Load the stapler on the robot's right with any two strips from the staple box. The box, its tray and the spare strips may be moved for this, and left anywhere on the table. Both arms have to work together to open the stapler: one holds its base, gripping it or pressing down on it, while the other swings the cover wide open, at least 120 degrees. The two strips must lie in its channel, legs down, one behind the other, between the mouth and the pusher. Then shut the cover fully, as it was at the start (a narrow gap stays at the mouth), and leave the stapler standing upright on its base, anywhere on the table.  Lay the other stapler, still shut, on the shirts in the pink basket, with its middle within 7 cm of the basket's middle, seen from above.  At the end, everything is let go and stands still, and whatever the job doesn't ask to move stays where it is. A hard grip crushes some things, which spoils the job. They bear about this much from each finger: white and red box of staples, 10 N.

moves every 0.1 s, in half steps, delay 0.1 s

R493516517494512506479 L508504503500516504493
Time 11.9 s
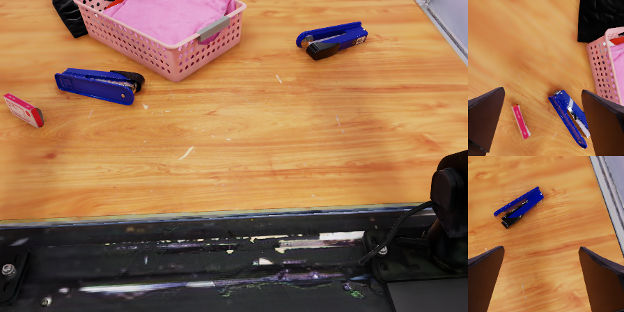C547 R564553393513549586598504483088 L402567386466555577574465558088

R485530535489526513479 L516508505501532508493
R480544551483538517485 L521512508501546510494
R477534558486546521500 L525506514505556512500
R483518559492552521500 L529494520509560515500
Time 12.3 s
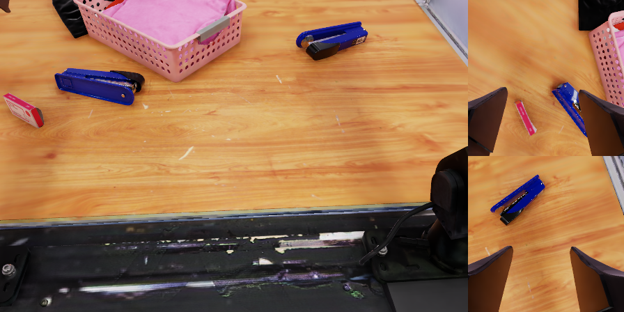C547 R561562397517559579597505475068 L403571385474557578580468551081

R487510561494554522500 L534488525513564515500
R487514559492556521500 L536490525513566517500
R485522557490556519500 L536496523511568517500
R484528553488554519500 L536500523511568517500
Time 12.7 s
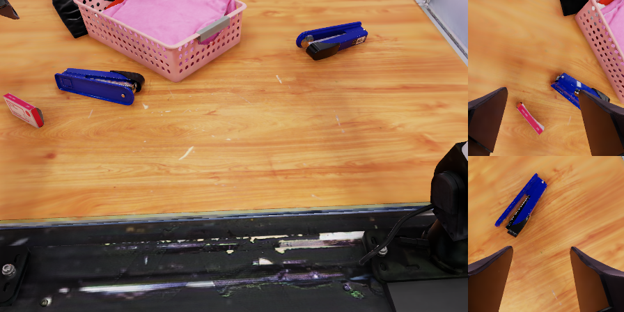C547 R557567406527567569588512454068 L406572386492556583591471529081

R484530549486554519500 L536502521511568515500
R486532547486554519500 L539498519513568515500
R484532547485554517500 L537494519513568515500
R485534543483554517500 L538490521515570515500
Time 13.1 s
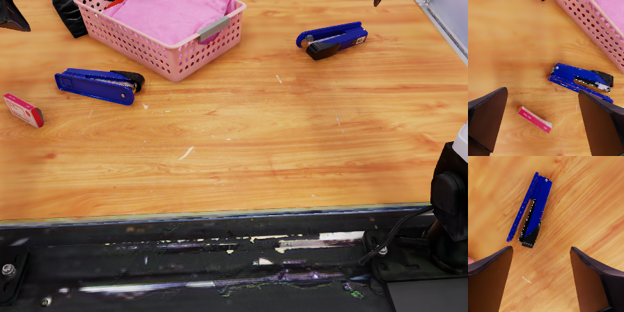C547 R553575417534577553571516431068 L410577387515557580597476499081

R483536541481552517500 L536484523517570515500
R485546537481552517500 L534476525517570515500
R487554535479550516500 L534476523517568513500
R498568522481540513500 L533480519515566513500
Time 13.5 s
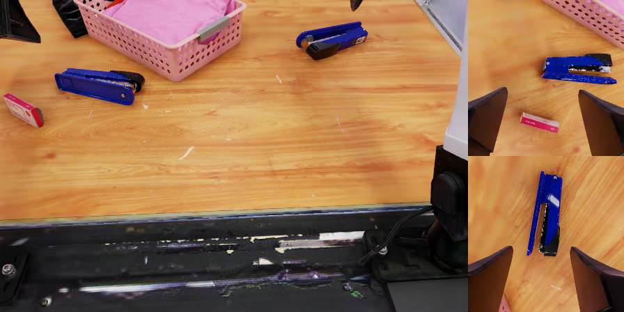C547 R549582426537583541555515418068 L414578388532557575595480475081

R509578511483530509500 L533486513513562511500
R516568497488520503500 L527488508511552509500
R518538497494514502500 L527488508509554509500
R516516499498510500500 L530490506509558509500
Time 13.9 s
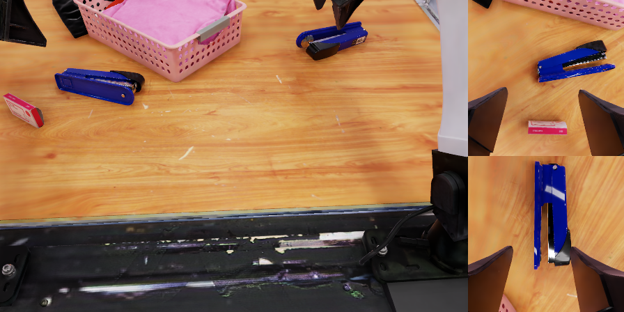C547 R547593429538588529543511411068 L417579390547558567587486452081

R510506499500506500500 L531490508509562509500
R510506497 L534494505509566509500
R510506497 L538496501508566507500
R512504497 L538496499506568506500
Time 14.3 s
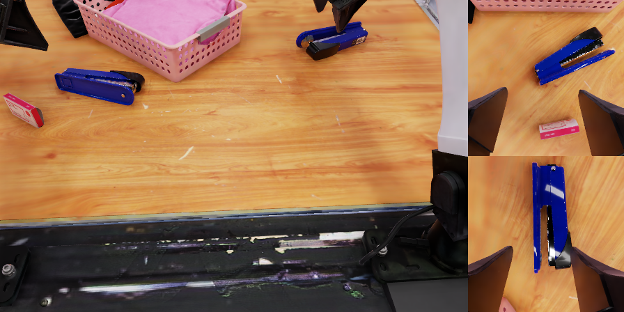C547 R548594429537588528542511410068 L418581392559561553571492430081

R510500499 L542498495506568504500
R508498499 L545498493506570504500
R506498498 L545498489504568504500
R504498498 L545498487504568502500
